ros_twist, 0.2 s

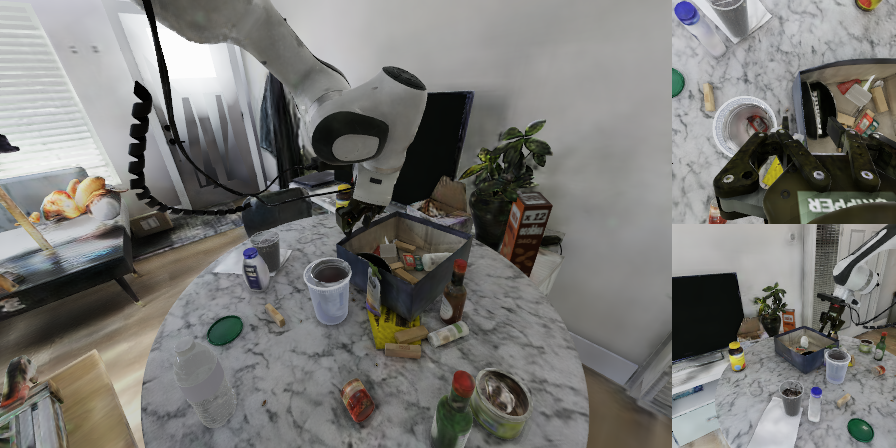R 660 -38 223, 16 40 -90, 95 -29 4, 54. Camera 227 -353 524, 66 58 -47, 63 -77 -7

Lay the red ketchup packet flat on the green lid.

twist: {linear: {x: 0.207, y: -0.076, z: -0.171}, angular: {x: 0.11, y: 0.01, z: -0.84}}
gripper: {position: 0.054}
